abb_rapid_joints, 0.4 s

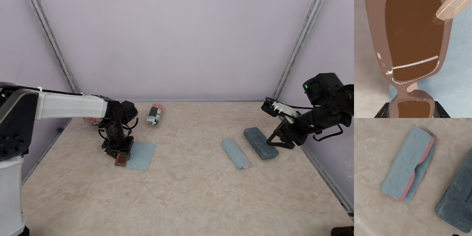R joints 5 75 63 -53 -19 -36, 296 -316 173, 35 37 -86, 71 -70 -1, 60. L joints -28 118 83 -56 0 -24, 330 225 25, -3 2 -100, -7 -100 -2, 44. Camera -87 3 579, 76 0 -64, 0 -100 0
T_ROB_R: MoveAbsJ [5.3,75.3,62.7,-53.0,-19.3,-36.0], vmax, fine, tool0;
T_ROB_R: g_MoveTo 59.6;
T_ROB_L: MoveAbsJ [-28.0,117.8,82.9,-56.5,-0.1,-23.9], vmax, fine, tool0;
T_ROB_L: g_MoveTo 43.5;

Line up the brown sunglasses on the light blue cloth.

T_ROB_L: MoveAbsJ [-28.4,117.5,83.7,-56.8,0.0,-18.6], vmax, fine, tool0;
T_ROB_L: g_MoveTo 40.6;
